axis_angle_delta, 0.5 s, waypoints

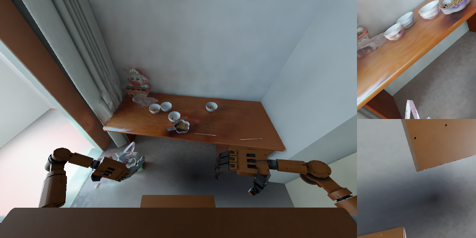R 278 -335 190, -30 -37 -88, -87 -27 41, 114, tips -129 -29 147, -226 -162 112, -204 -195 107, -176 -221 96. L 447 395 112, 91 31 -26, 32 -95 -1, 121, tips -132 38 143, -216 178 107, -191 209 105, -161 233 93. Base. Camera 89 2 880, 68 0 -73, 0 -100 0

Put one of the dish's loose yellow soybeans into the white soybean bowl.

right rotation: -0.97 -0.06 0.23 0.1; thumb: 0.0 0.0 0.0; index: 0.0 0.0 0.0; middle: 0.0 0.0 0.0; ring: 0.1 0.0 0.1
left position: 0.0 0.0 0.0; thumb: 0.0 0.0 0.0; index: 0.0 0.0 0.0; middle: 0.0 0.0 0.0; ring: 0.0 0.0 0.0
base: 2.2 -0.7 2.2
